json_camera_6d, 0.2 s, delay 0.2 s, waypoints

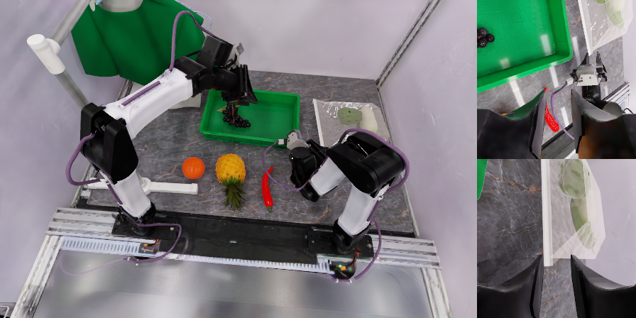R 304 -29 916, 47 -62 63, 50 -40 -77, 31. L 36 -181 781, 64 -4 77, 77 -5 -64, 26. Camera 837, 2 -49 -87
{"right": {"position": [0.304, -0.029, 0.916], "rotation": [-0.725, -0.677, -0.124, 0.501, -0.396, -0.769], "gripper": 0.031}, "left": {"position": [0.036, -0.181, 0.781], "rotation": [-0.059, -0.998, 0.000, 0.769, -0.046, -0.638], "gripper": 0.026}}

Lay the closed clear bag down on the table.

{"right": {"position": [0.308, -0.024, 0.918], "rotation": [-0.723, -0.685, -0.095, 0.487, -0.407, -0.773], "gripper": 0.032}, "left": {"position": [0.036, -0.183, 0.778], "rotation": [-0.063, -0.998, -0.020, 0.766, -0.036, -0.642], "gripper": 0.026}}
